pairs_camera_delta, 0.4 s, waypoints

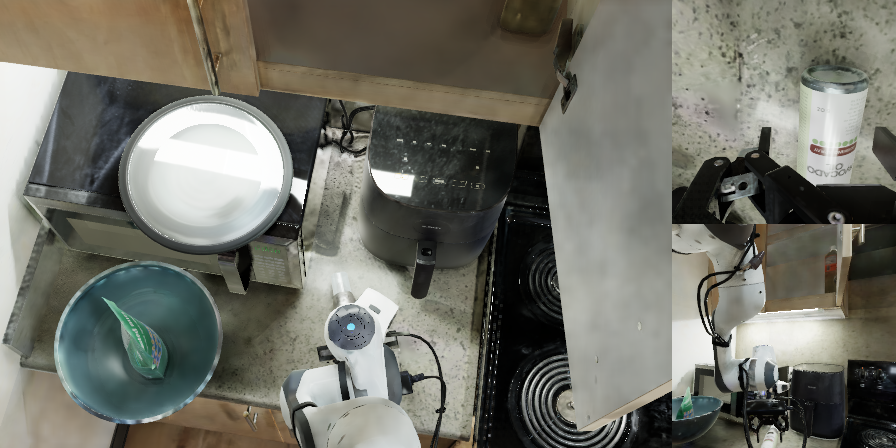R 44 237 1501, 6 25 96, -98 21 1, 78. Camera 1532, 0 -39 -92

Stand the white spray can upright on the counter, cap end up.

position x=-14 y=-23 z=+32 rotation rx=-13.0 ry=-1.2 rz=+0.6 grip=+1
